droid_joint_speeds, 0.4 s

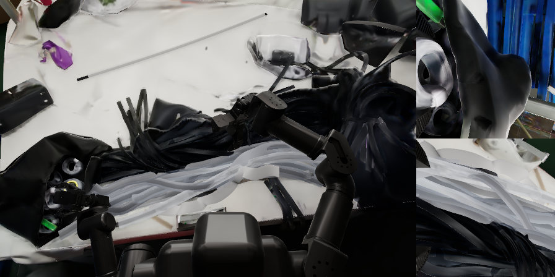R joints -93 -32 89 -85 -25 19 82, 476 -32 217, -23 36 -91, 85 53 0, 94. L joints 17 23 26 -111 51 10 71, 300 673 88, 16 92 -37, 99 -13 11, 83. Camera 43 50 1207, 42 -3 -91, -4 -100 1

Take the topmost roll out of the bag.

[0.00, 0.00, 0.00, 0.00, 0.00, 0.00, 0.00, 0.00, 0.11, -0.02, -0.04, -0.43, 0.09, 0.32, 0.11, 0.42]
